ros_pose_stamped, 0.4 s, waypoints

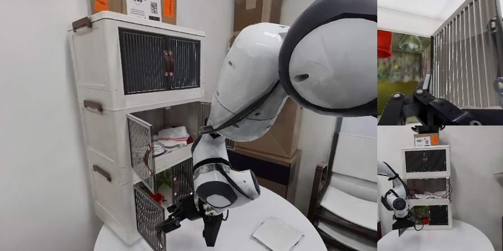R 602 213 179, 64 54 -55, -64 77 0, 87. Camera 57 406 650, 85 -46 -26, -48 -87 -1
pose: {position: {x: 0.6021, y: 0.2133, z: 0.1790}, orientation: {x: -0.299, y: 0.828, z: 0.164, w: 0.446}}
gripper: {position: 0.0869}

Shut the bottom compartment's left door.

pose: {position: {x: 0.6236, y: 0.1552, z: 0.1764}, orientation: {x: -0.270, y: 0.838, z: 0.145, w: 0.452}}
gripper: {position: 0.0866}
